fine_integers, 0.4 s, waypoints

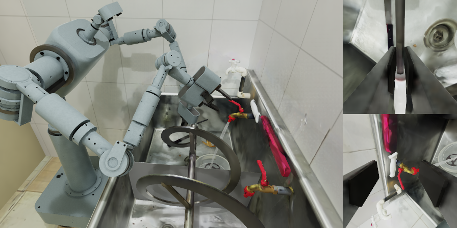R 659 -129 583, 77 21 -60, -60 -4 -80, 62. L 496 172 205, -18 11 -98, 65 -74 -20, 11. Camera 520 -863 1018, -8 82 -56, 100 10 0
65935,-12929,58333,-17299,14998,-6388,6249,49598,17192,20451,-27739,-10533,1858,1113

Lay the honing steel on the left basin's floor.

74394,-10014,51933,-15981,12281,-8821,6180,45081,16673,10038,-27747,-10246,1706,0
